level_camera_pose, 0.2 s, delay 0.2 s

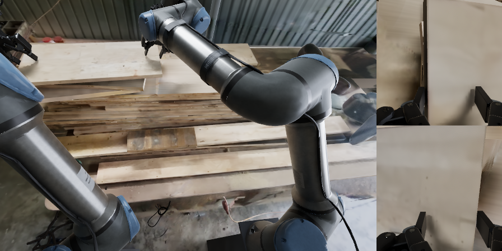R -113 495 716, -36 93 6, 90 33 27, 62. L -598 500 618, 30 93 21, 93 -33 18, 62. Camera 849, 7 82 57, 100 -9 0
R472624429464593506590533527062 L351625405530593521593467518062

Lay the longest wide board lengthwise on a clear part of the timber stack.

R477621429463593506590534527062 L359623407530593521593467517062
